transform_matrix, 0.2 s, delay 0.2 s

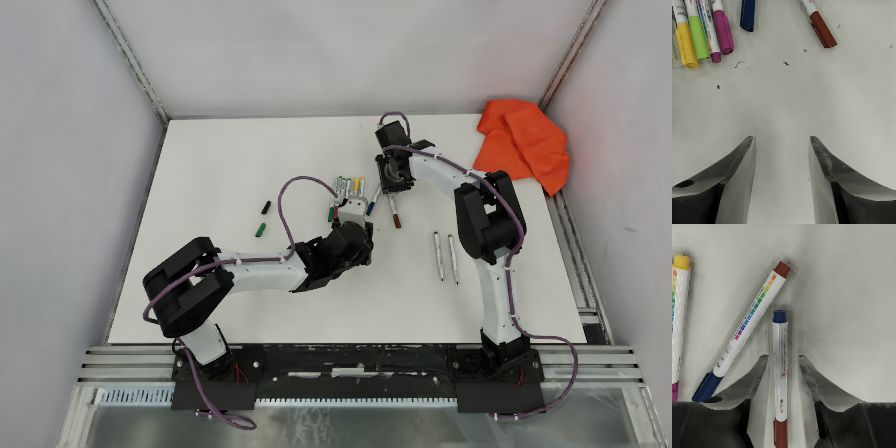R 457 -106 29, 46 8 -89, 18 -98 1, 21. L 274 -22 72, 74 -39 -54, -34 -92 21, 34. Camera -165 10 949, 49 3 -87, 1 -100 -3
right matrix: 0.871 0.179 0.457 0.457 0.162 -0.984 0.077 -0.106 0.464 0.008 -0.886 0.029; gripper: 0.021
left matrix: 0.580 -0.336 0.742 0.274 -0.029 -0.919 -0.394 -0.022 0.814 0.207 -0.542 0.072; gripper: 0.034

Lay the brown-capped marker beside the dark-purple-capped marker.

right matrix: 0.862 0.174 0.475 0.459 0.154 -0.985 0.082 -0.104 0.482 0.003 -0.876 0.021; gripper: 0.022
